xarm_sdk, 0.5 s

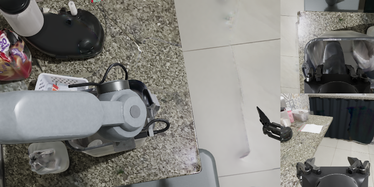R 310 -328 243, 81 22 -54, 27 -96 2, 89. L 332 53 277, 19 -1 -98, -8 100 -3, 53. Camera 115 33 1337, 23 -3 -97, -14 -99 0
right.set_servo_cartesian([310.0, -327.5, 242.5, 178.2, -57.0, 17.4])
right.set_gripper_position(850)
left.set_servo_cartesian([332.3, 53.4, 277.4, -178.3, 11.0, -175.2])
left.set_gripper_position(509)

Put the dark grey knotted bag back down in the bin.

left.set_servo_cartesian([329.2, 51.4, 206.0, -178.7, 11.7, -175.3])
left.set_gripper_position(132)
